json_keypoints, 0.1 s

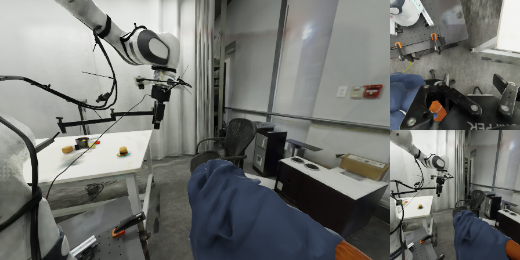R 196 -338 291, 10 25 -96, 97 -26 3, 88. Camera -322 -164 413, 77 -58 -26, -60 -80 -2
{"arm": {"points": [183.5, -368.5, 406.9, 143.6, -324.1, 289.7, 247.6, -352.1, 293.2]}}

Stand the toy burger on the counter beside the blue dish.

{"arm": {"points": [221.7, -397.5, 343.4, 184.8, -343.5, 229.0, 288.2, -376.2, 231.7]}}
